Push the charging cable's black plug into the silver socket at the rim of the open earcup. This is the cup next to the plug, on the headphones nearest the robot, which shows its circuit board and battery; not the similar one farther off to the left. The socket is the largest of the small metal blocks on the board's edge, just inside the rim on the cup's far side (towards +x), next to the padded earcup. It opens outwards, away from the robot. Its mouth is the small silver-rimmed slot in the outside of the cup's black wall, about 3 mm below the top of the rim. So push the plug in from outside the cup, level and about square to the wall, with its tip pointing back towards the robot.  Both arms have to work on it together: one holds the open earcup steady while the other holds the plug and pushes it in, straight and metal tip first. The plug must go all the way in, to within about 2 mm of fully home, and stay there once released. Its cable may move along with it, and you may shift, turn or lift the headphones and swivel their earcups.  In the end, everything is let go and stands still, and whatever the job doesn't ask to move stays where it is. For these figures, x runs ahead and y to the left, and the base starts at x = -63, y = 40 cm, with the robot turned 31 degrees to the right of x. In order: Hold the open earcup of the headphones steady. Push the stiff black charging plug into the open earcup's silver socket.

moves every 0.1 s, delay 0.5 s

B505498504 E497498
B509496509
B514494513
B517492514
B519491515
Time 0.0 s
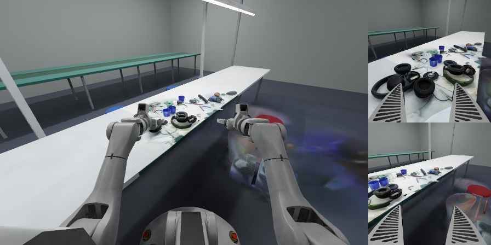C531 R565607441498539592600503501119e552591284 L452607443503542591600498498119e437591286 E500530

B519490515
B520490515
B520490515
B520490516
B520491516
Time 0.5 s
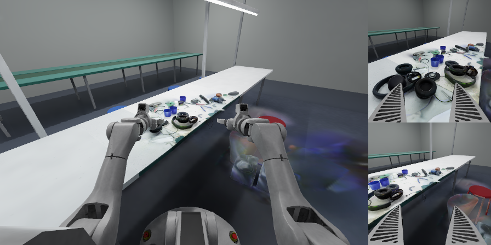C531 R566607441497539592600503503119e555592283 L453608441502542591600498499119e440591284 E500530

B520491516
B520491515
B520490515
B520490515
B519490515
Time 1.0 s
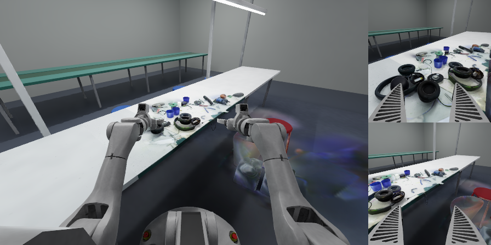C531 R564608444498539592600503501119e551592286 L451608445503542591600498498119e436592288 E500530

B519490516
B519490516
B520490516
B520490516
B520490515
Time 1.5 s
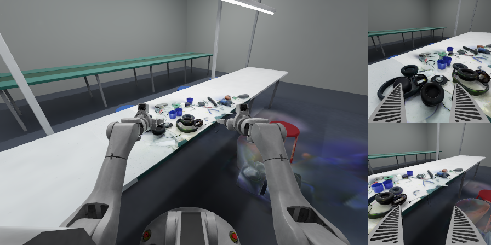C530 R566607443498539592600503502119e554591286 L453607445503542591600498498119e438591288 E500530

B520490515
B520490515
B520490516
B520490516
B519490516
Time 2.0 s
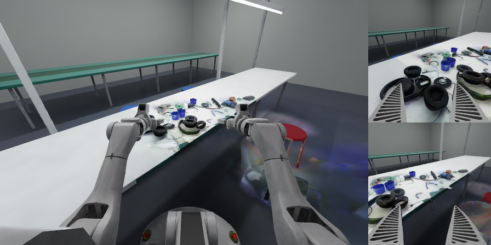C530 R569610439497539592600503502119e557594282 L456610440502542591600498499119e442594283 E500530

B519490515
B519490515
B519490515
B520490515
B520490516
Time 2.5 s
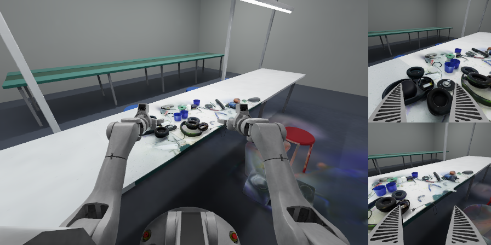C531 R567607441497539592600503502119e555592284 L453608442502542591600498498119e439591285 E500530

B520490516
B520490516
B520490515
B519490515
B519491515
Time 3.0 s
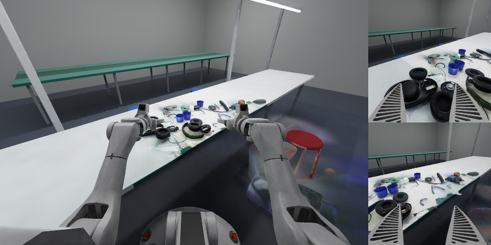C531 R567608442496539592600503503119e556592284 L453608442501542591600498499119e441592285 E500530

B519491515
B519490516
B520490516
B520490515
B520490515
